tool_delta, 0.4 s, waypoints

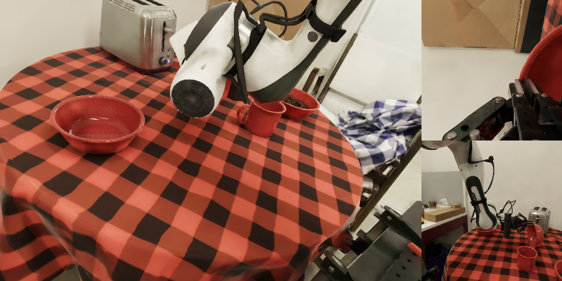R 60 190 710, 14 2 99, 2 100 -2, 8. Camera 349, 14 55 82, 97 -24 0

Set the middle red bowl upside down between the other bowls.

R498526434502496503492
